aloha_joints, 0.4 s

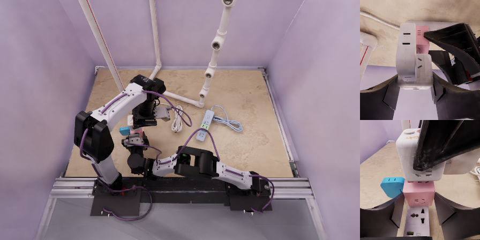R joints 82 144 89 59 71 -2, 239 221 77, 98 18 1, 18 -98 -3, 60. L joints -31 104 92 -87 -11 49, 269 213 151, -3 25 -97, -99 -16 -1, 58. Camera -108 10 855, 48 0 -88, 0 -100 0
[-0.539, 1.807, 1.602, -1.515, -0.195, 0.847, 0.65, 1.425, 2.518, 1.558, 1.027, 1.246, -0.032, 0.68]

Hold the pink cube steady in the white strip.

[-0.542, 1.812, 1.593, -1.499, -0.195, 0.851, 0.20, 1.421, 2.519, 1.558, 0.996, 1.242, -0.028, 0.21]
